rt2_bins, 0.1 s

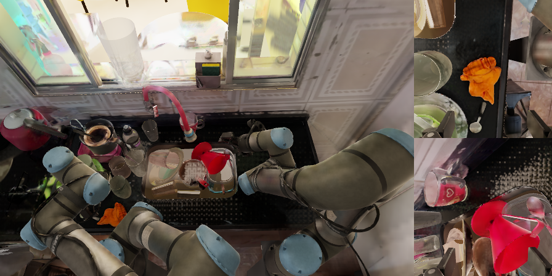R 460 -106 230, 36 59 -72, -24 -69 -68, 88. L 199 392 277, -9 -1 -100, -99 -5 9, 88. Camera -115 -31 1179, 55 1 -84, -2 -100 -2

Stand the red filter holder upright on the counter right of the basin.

0 121 131 122 134 132 128 0 128 128 128 128 128 128 0
